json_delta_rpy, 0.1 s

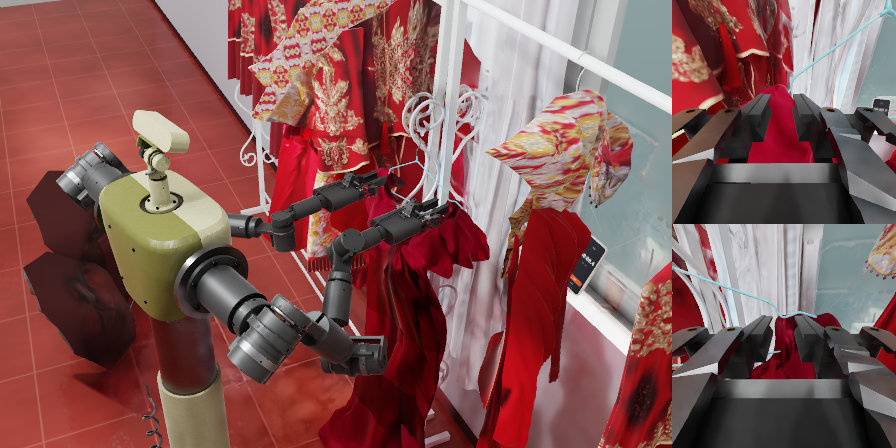R 776 -142 1231, 100 -4 1, -4 -100 -1, 25. L 781 105 1202, 100 -3 0, -3 -100 0, 25. Base. Camera -487 -1230 2298, 53 63 -56, 77 -64 0

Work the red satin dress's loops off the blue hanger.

{"right": {"position": {"x": 1.5, "y": -0.1, "z": 0.3}, "grip": 0.35}, "left": {"position": {"x": 1.5, "y": 0.3, "z": -0.3}, "grip": 0.35}}
